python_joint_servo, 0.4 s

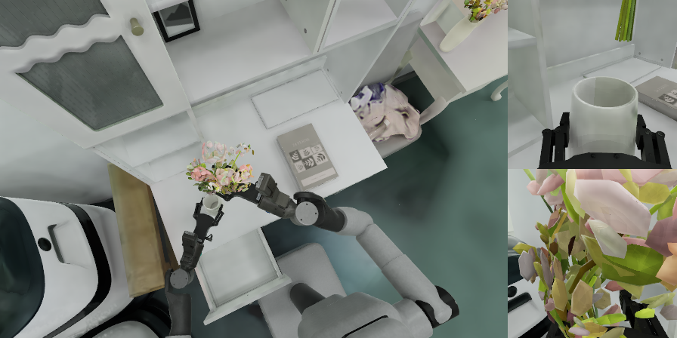R joints 64 -4 -40 -90 50 40 -21, 559 170 492, 74 67 9, 68 -74 -2, 37. L joints -47 73 67 -95 -77 -18 -24, 544 218 220, 71 -70 1, -70 -71 1, 62. Camera 354 155 1200, 24 -12 -96, -42 -91 1
right.servo_j([1.113, -0.065, -0.695, -1.579, 0.875, 0.704, -0.368])
right.gripper.move(0.037)
left.servo_j([-0.814, 1.269, 1.167, -1.650, -1.345, -0.317, -0.410])
left.gripper.move(0.062)

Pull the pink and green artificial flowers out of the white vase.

right.servo_j([1.056, -0.035, -0.759, -1.613, 0.845, 0.642, -0.417])
right.gripper.move(0.000)
left.servo_j([-0.758, 1.373, 1.173, -1.583, -1.420, -0.413, -0.537])
left.gripper.move(0.021)
